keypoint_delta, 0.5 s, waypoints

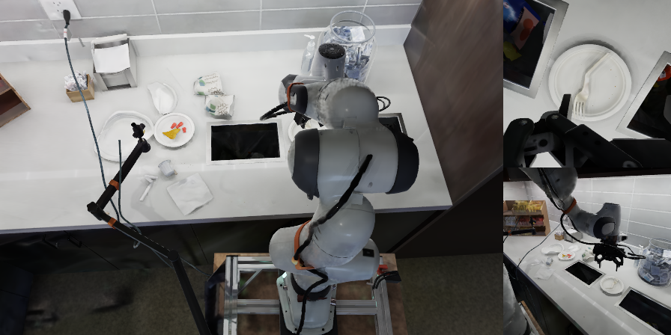R 209 1093 721, 2 100 2, -90 3 -44, 88. Camera 1257, 0 89 45, 100 0 0

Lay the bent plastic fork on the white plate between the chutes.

R496500502500502496491497492
